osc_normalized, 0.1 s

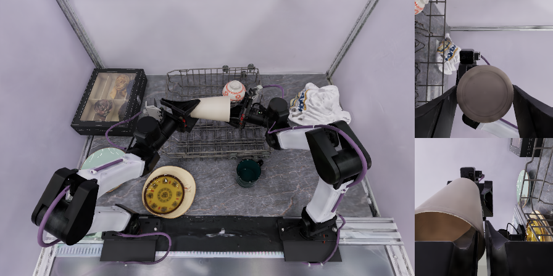R 349 -12 208, 33 94 3, 0 3 -100, 7. L 349 75 247, 84 -55 0, 0 0 100, 67. Camera -109 15 853, 49 3 -87, 1 -100 -3

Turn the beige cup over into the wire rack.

[0.000, 0.000, 0.000, 0.000, 0.000, 0.000, 0.29, 0.000, 0.000, 0.000, 0.000, 0.000, 0.000, 0.38]
